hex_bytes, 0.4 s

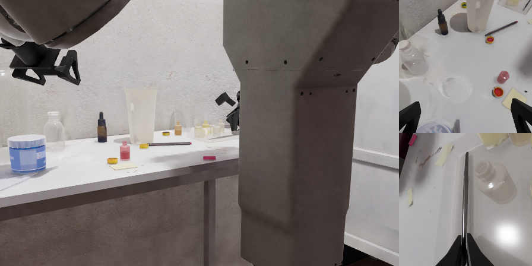R 118 227 1299, -33 55 -76, -51 58 64, 5. L -315 42 913, 25 62 75, 95 0 -31, 89. Camera 245, 0 18 98, 100 0 0

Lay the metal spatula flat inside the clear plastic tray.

7EE81B8327F7805800FFF80080080080080080002B
